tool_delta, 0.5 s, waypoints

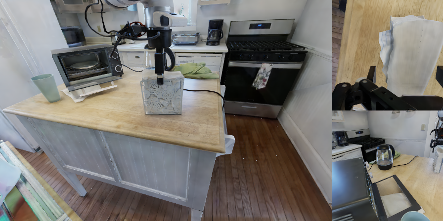R -25 187 498, -2 100 -1, 3 2 100, 88. Camera 336, -2 55 84, 100 4 0

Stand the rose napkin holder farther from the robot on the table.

R499500510498497498456
